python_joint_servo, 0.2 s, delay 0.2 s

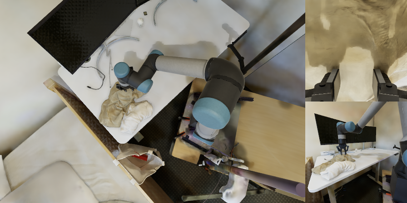R joints -193 -76 111 -125 -90 54, 542 14 102, 0 1 -100, -92 -39 0, 34. Camera 296 306 1138, 7 -24 -97, -95 -30 0
arm.servo_j([-3.367, -1.322, 1.938, -2.189, -1.566, 0.945])
arm.gripper.move(0.034)

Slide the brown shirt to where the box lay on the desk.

arm.servo_j([-3.369, -1.316, 1.944, -2.200, -1.565, 0.943])
